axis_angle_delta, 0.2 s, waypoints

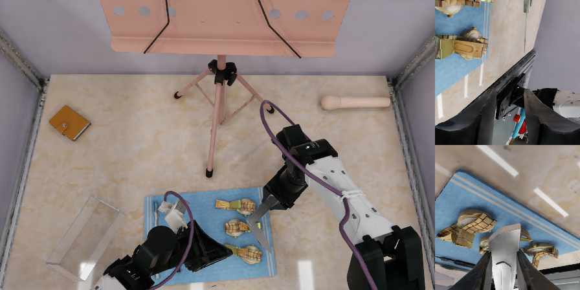R 346 -140 71, -5 15 -99, -72 -69 -7, 25. L 219 -15 109, 34 -81 -47, 20 -42 88, 27. Camera 148 -6 929, 38 0 -92, 0 -100 -1

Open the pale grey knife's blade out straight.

right position: -2.0 3.9 2.9; rotation: 0.23 0.25 -0.94 11.1; gripper: 1.3
left position: 1.4 -1.0 2.0; rotation: -0.66 -0.69 0.29 4.6; gripper: 2.8
